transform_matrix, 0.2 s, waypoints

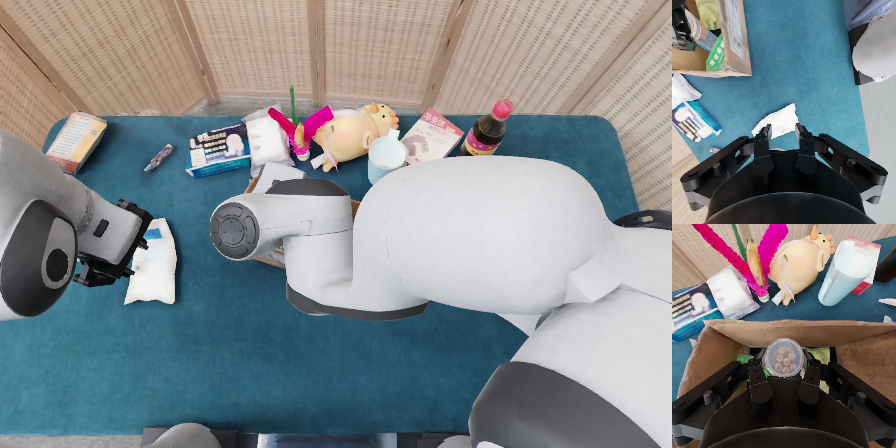R 467 77 106, 45 -13 -88, -27 -96 0, 52. L 330 328 216, 0 -1 -100, -96 29 -1, 38. Camera 157 -7 858, 36 1 -93, 4 -100 1
right matrix: 0.849 -0.274 0.451 0.467 -0.241 -0.962 -0.131 0.077 0.470 0.002 -0.883 0.106; gripper: 0.052
left matrix: -0.289 -0.957 0.003 0.330 -0.957 0.289 -0.008 0.328 0.007 -0.006 -1.000 0.216; gripper: 0.038

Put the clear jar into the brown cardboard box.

right matrix: 0.850 -0.274 0.451 0.467 -0.244 -0.962 -0.123 0.078 0.467 -0.005 -0.884 0.103; gripper: 0.066
left matrix: -0.290 -0.957 0.003 0.330 -0.957 0.290 -0.009 0.328 0.008 -0.006 -1.000 0.216
